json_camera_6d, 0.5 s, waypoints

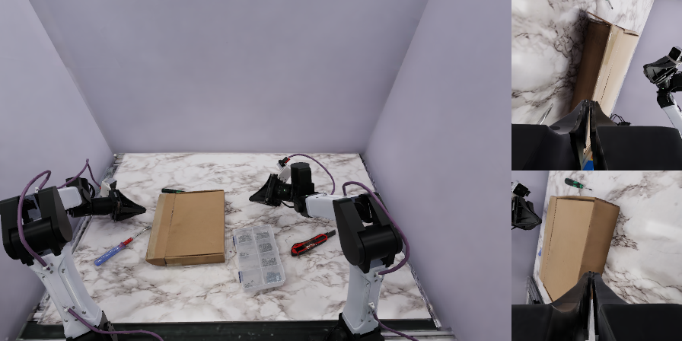R -4 92 891, -80 -9 59, 53 34 78, 0. L -404 135 899, 74 -2 67, 36 -83 -43, 0. Camera 816, 2 -70 -71
{"right": {"position": [-0.004, 0.092, 0.891], "rotation": [0.271, -0.935, 0.231, 0.529, 0.345, 0.775], "gripper": 0.000}, "left": {"position": [-0.404, 0.135, 0.899], "rotation": [-0.565, -0.558, 0.608, 0.359, -0.830, -0.428], "gripper": 0.000}}

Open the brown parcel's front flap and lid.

{"right": {"position": [-0.050, 0.129, 0.919], "rotation": [0.232, -0.927, 0.295, 0.476, 0.372, 0.796], "gripper": 0.000}, "left": {"position": [-0.393, 0.162, 0.916], "rotation": [-0.510, -0.605, 0.611, 0.331, -0.794, -0.510], "gripper": 0.000}}
